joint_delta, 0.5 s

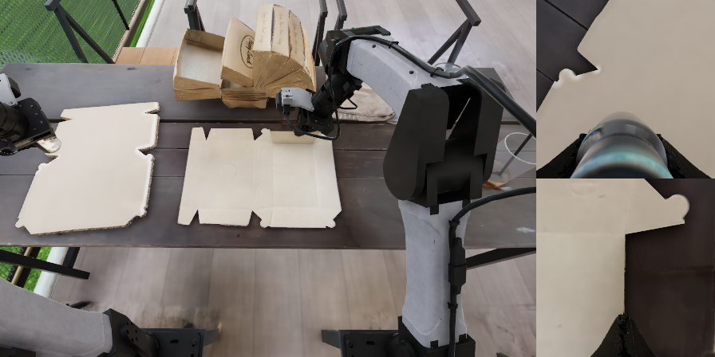R joints 10 139 123 -70 -25 -79, 465 -68 55, -2 43 -90, 100 1 -2, 2. L joints 33 105 87 -43 -1 -1, 382 480 137, 39 27 -88, 56 -83 -1, 40. Camera 56 8 552, 49 0 -87, 1 -100 0

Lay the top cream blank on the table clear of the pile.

R498495484491504498498 L500500500500500500489
